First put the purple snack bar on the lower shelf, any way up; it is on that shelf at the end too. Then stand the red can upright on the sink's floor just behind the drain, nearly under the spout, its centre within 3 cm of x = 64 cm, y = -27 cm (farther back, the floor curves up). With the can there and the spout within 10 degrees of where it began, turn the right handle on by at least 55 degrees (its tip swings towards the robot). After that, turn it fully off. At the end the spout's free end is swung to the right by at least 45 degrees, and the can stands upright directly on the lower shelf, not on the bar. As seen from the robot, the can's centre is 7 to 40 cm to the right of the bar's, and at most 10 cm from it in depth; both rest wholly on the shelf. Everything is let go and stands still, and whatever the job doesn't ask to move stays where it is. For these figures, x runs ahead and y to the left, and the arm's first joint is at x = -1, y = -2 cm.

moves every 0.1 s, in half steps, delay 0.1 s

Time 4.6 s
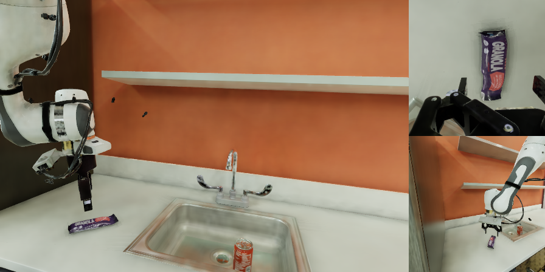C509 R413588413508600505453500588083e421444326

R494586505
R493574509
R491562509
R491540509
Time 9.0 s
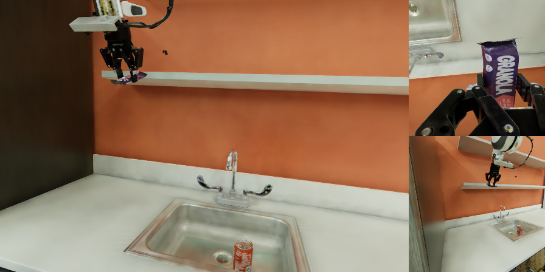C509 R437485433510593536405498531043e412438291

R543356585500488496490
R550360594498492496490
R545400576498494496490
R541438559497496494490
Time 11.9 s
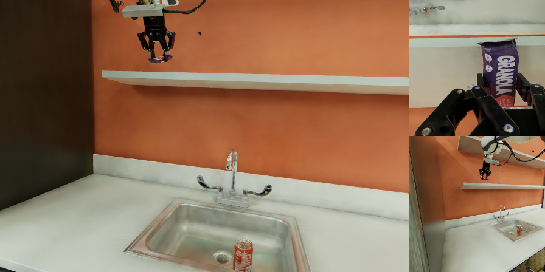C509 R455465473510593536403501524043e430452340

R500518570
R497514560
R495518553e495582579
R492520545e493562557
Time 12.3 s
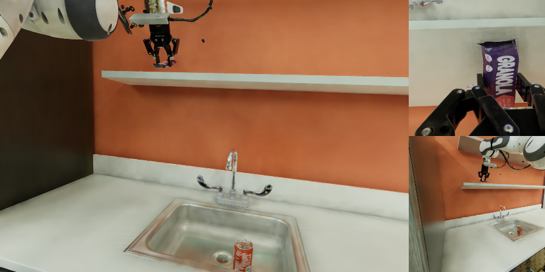C509 R458468480509593536403500525043e432463353

R483518538e491542537
R474510528e492526523
R474506522e495508508
R475506516e497486490
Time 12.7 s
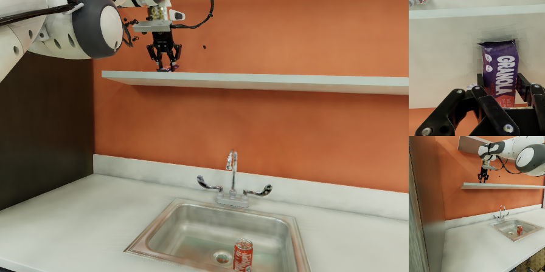C509 R459472485510593536404500527043e432470359

R481510514e498474478
R487514515e500468474
R489520515
R487518511
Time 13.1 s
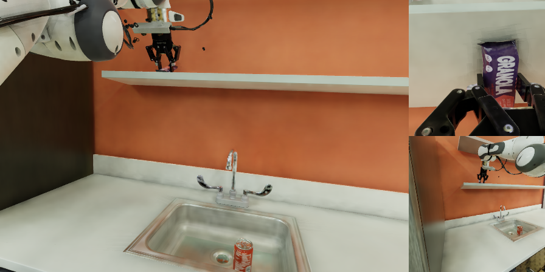C509 R458473486509592537403499525043e432470359

R485518507
R484516505e494470476
R484516505500502498528
R484516505500502498528e494472478
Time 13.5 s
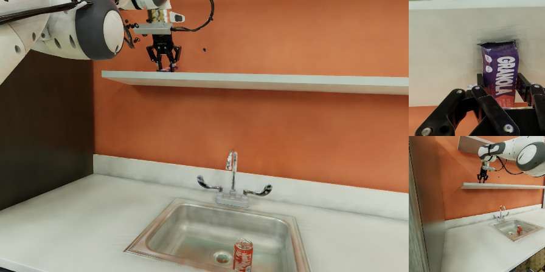C509 R459473487509592538403499524043e432470359

R484516503498502498528
R484516499498502500520
R488516497496502500511
R492518497
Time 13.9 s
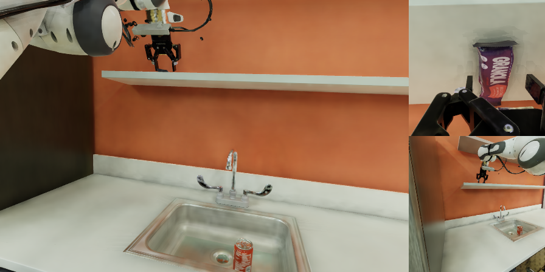C509 R457472488510591539403500525070e432467357

R498520496
R500520500
R500514502
R500506502
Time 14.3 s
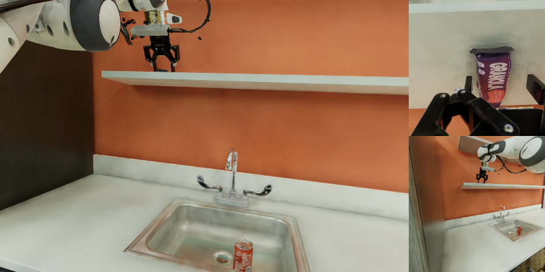C509 R457474487510592538403500525071e431466356

hold
hold
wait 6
R493468468
R486438437
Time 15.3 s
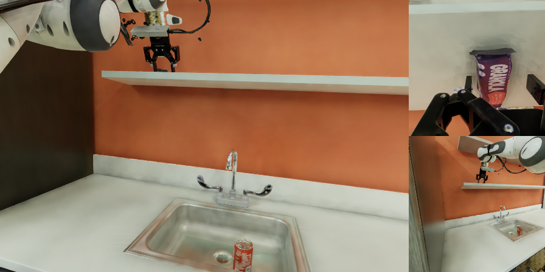C509 R457475487510592537403500525071e431465355

R488440407498502502513
R488458385496504502513
R489484376494504503510
R489508401492504505500
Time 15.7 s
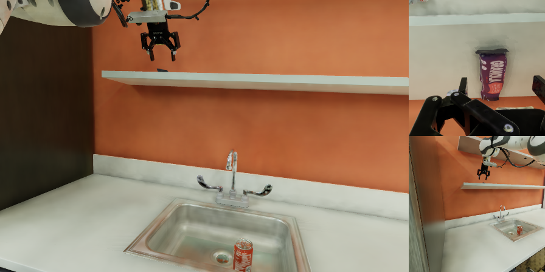C509 R456464478511591539403501526083e430457346

R491526398492504505500
R495536398495504506500
R498538390495506506500
R500532408496504504500
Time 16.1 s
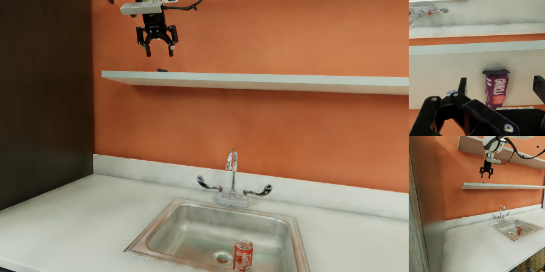C509 R456464468512592537404501527083e428448333

R508540405496504504500
R514550406496504504500
R524560404497504506500
R519550422499502506500
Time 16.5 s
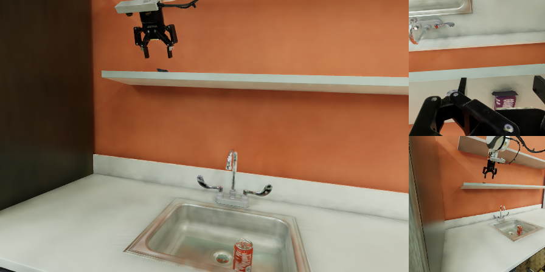C509 R457468455512593534405501531083e424442320

R526556431499502506500
R531566437
R537578441499500506500
R530562451
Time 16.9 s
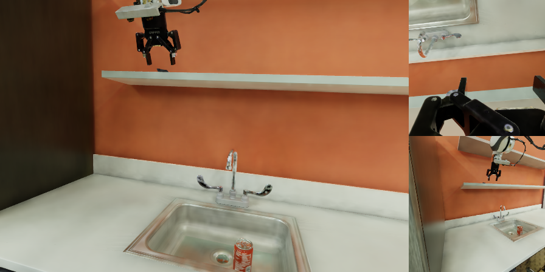C509 R462476447513594532406501534083e422439312

R532564455500500504500
R535566459
R538576457501500506500
R531560463
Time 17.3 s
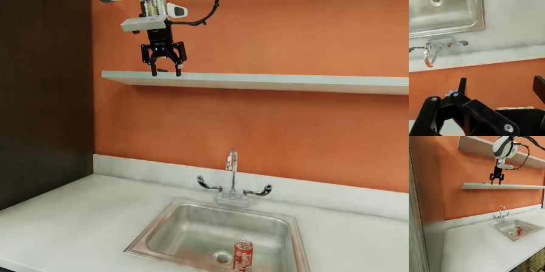C509 R467485442513594530407501536083e421439308

R533562463
R535564463503500506500
R539572461
R529556465500500504500
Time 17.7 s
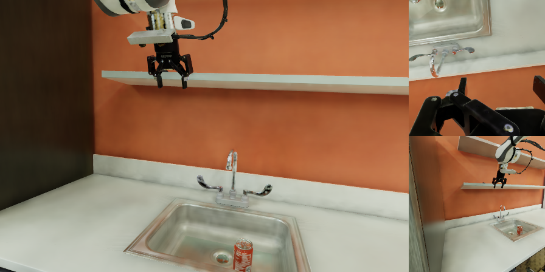C509 R473495438513595529407501538083e421438306

R531560465
R535562463500500504500
R541570460
R533556465
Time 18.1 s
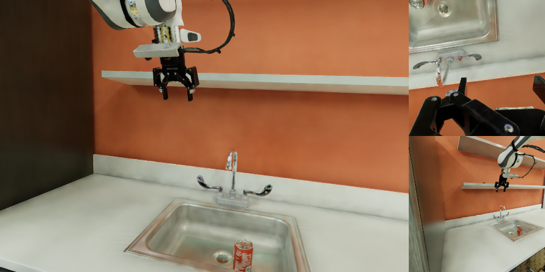C509 R477503435513595528408501539083e421438306

R535558465503500506500
R535560467503502506500
R541570464503502506500
R534556471
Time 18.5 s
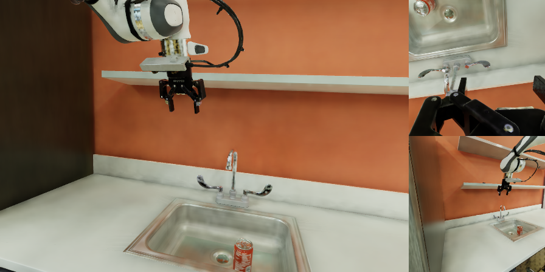C509 R484514430513595527409501541083e422438305

R536560471501500506500
R538566473
R546576472500502504500
R538562479
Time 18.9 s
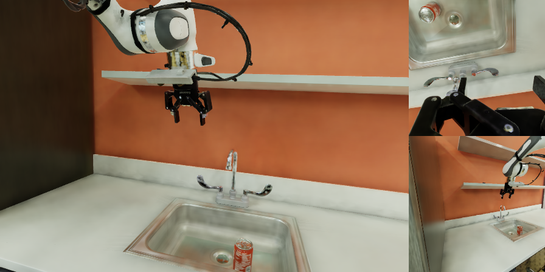C509 R489522425513596525409501542083e423438306

R540566478
R542568476502500504500
R548576472500502504500
R538560477
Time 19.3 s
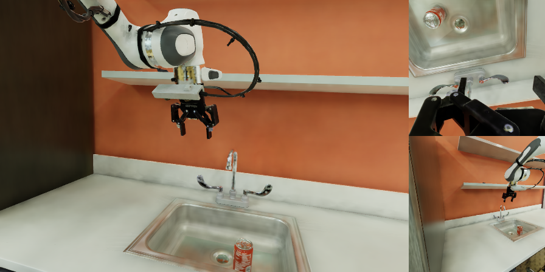C509 R495532422514596524410502544083e425439308

R540564478
R544566478503502506500
R550576474503502506500
R542562476
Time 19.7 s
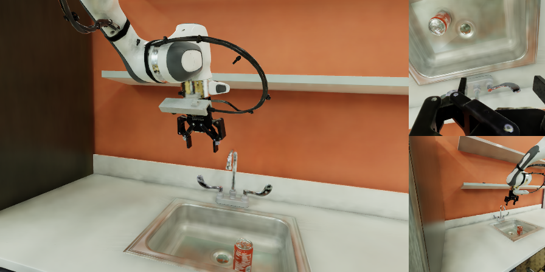C509 R500541418513596523411501546083e428440310

R544566476500502504500
R544568476
R550576474500504502500
R540562478
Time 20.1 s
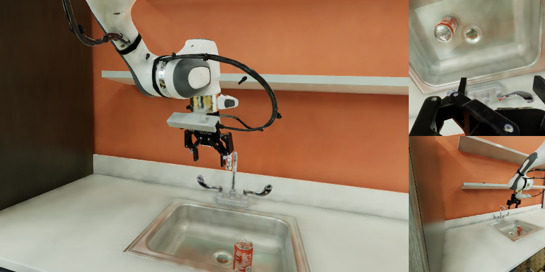C509 R506551415513597522412501547083e432441314

R544566476
R546568476500502502500
R552576471
R544562476
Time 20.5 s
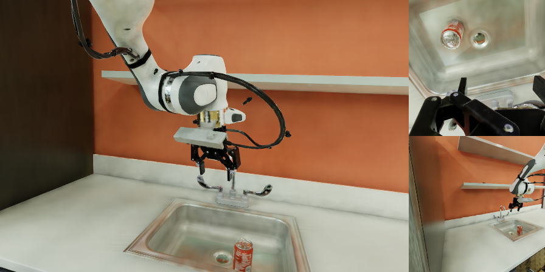C509 R511560411513597521413501549083e436443318

R546566476500502502500
R548570474
R554576473
R546562478
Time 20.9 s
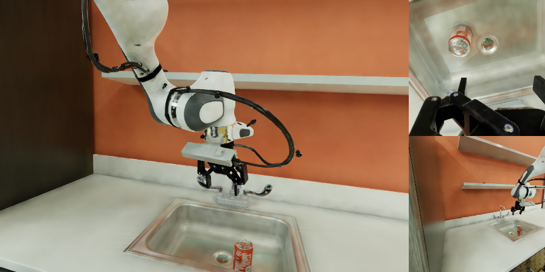C509 R516568408513597520413501550083e440445321

R550566478502502502500
R552570479
R557572481
R551562486
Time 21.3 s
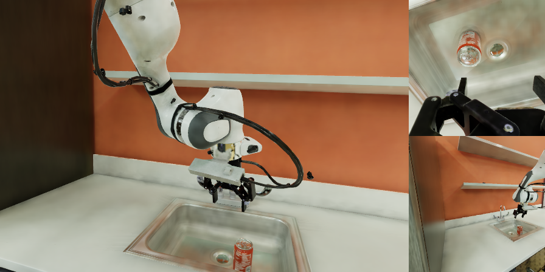C509 R521578404513597520414501551083e445448325

R547558490
R542550494
R540544497
R536538497
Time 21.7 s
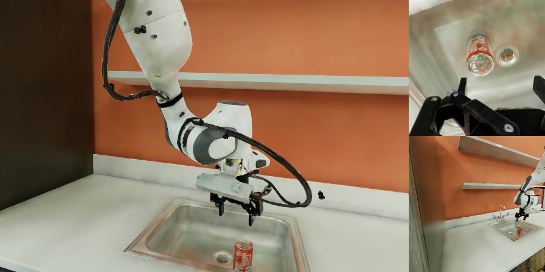C509 R527587401512597520414501551083e451452328

R534534497
R530528497
R528526498
R528524498
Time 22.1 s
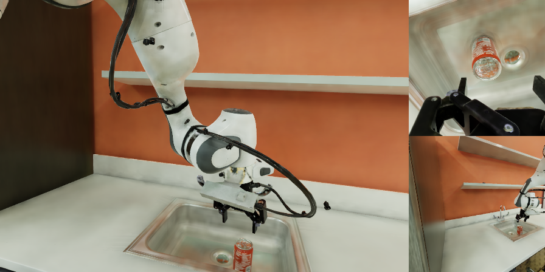C509 R529591400512597520414501551083e454455330

R526522498
R526522498
R524518498
R520514498
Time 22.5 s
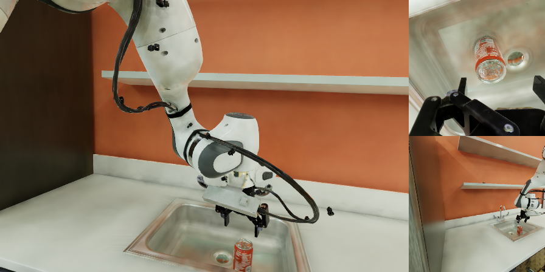C509 R531594399512597520414500551083e456456331

R518510500
R516506501
R516506501
R516506501
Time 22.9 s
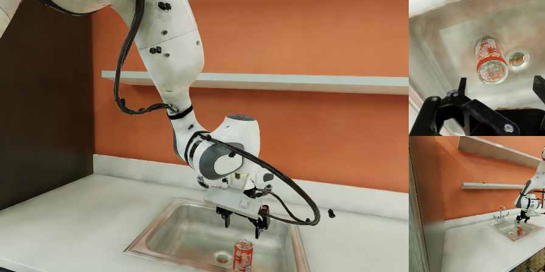C509 R531594399512597520414500551083e456457331

R514506499
R510506499
R504504502
hold
